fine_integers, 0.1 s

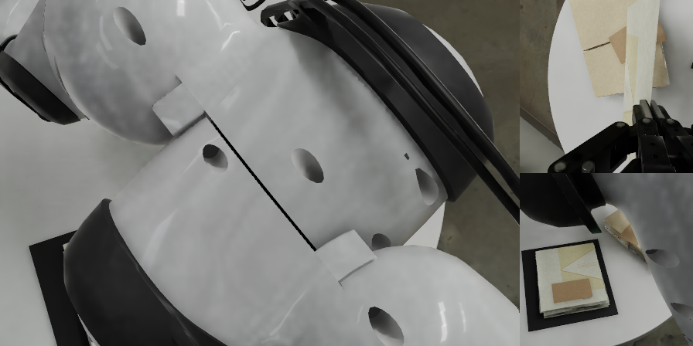R 668 177 258, 10 -43 -90, -38 82 -43, 4. Camera 1 217 1032, 54 -9 -84, -17 -98 0
66810,17664,25768,-6210,29861,-7082,377

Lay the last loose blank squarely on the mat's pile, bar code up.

64104,23450,24099,-6430,31299,-354,36
